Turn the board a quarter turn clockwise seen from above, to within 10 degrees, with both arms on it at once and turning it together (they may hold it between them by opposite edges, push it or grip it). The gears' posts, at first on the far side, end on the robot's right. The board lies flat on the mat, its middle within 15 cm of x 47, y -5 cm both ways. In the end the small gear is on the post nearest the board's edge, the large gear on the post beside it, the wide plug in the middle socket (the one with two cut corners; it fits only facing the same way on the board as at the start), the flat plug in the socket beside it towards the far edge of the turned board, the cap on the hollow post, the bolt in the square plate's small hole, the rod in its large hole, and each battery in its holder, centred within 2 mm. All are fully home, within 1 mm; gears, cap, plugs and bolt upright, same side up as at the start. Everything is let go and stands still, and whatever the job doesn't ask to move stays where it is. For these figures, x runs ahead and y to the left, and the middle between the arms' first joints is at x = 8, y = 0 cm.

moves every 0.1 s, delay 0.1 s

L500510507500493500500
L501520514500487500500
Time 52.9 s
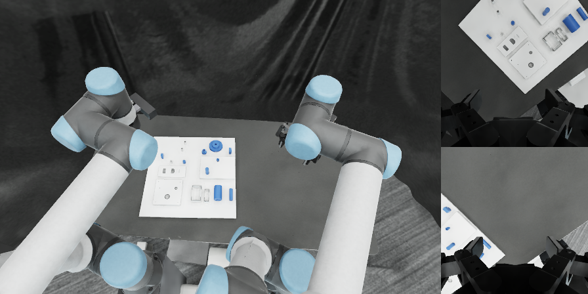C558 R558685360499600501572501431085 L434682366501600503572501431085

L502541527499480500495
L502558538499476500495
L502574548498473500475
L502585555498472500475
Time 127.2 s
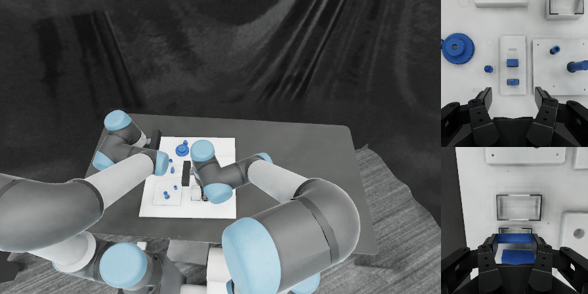C558 R486749355501600495503505600045 L436741383526597499497500400058

hold
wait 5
R501503501
R501505501500501500490
R501506501501501500490
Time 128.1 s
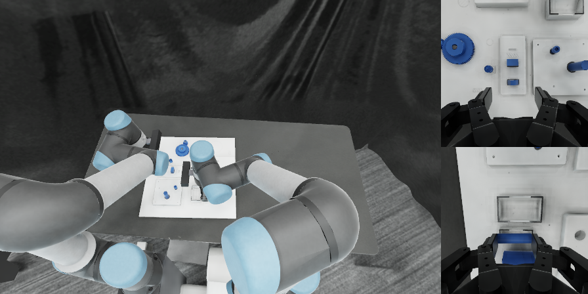C558 R485750355501600495503505600045 L436741383526597499497500400058

R501507501502501500490
R501507501504501500490
R501507501505501500490
R501508500505500500490
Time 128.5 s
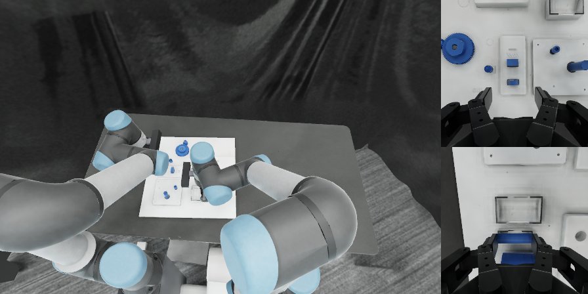C558 R485751355500600497503503600045 L436741383526597499497500400058

R501508500503500500490
R501507500
R501505500
R501503500
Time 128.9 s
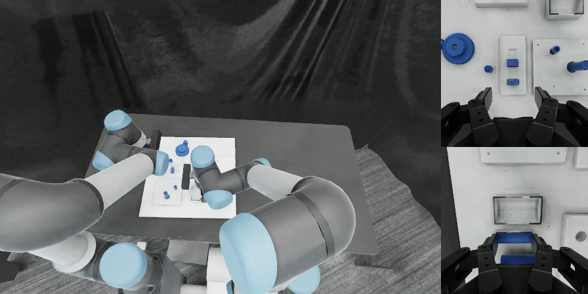C558 R485753355500600500503500600045 L436741383526597499497500400058

R500502499
hold
hold
R500501499500500500514
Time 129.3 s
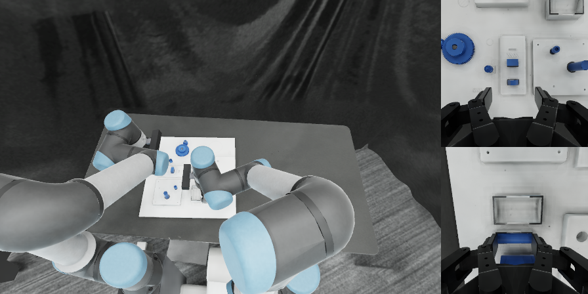C558 R485753355500600500503500600045 L436741383526597499497500400058

R500501500500500500514
R500491500500500500514
R500481500500500500514
R503477500500500500514
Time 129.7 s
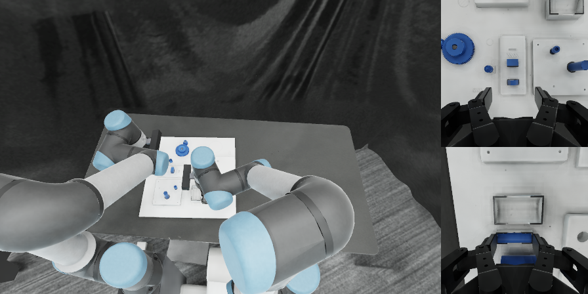C558 R485753355500600500503500600059 L436741383526597499497500400058

R507474501501500500505
R520481503501500500517
R533487505501499500517
R536495505501499500512
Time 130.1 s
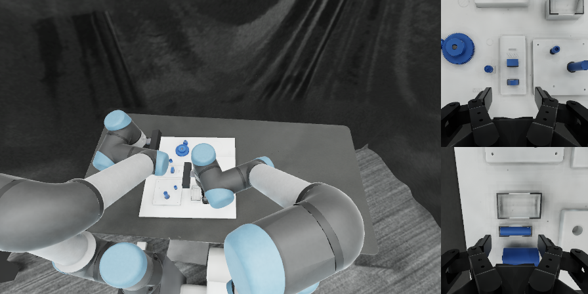C558 R488748355500600500503500600064 L436741383526597499497500400058

R536500504500499500512
R526501503
R518501503
R510500502
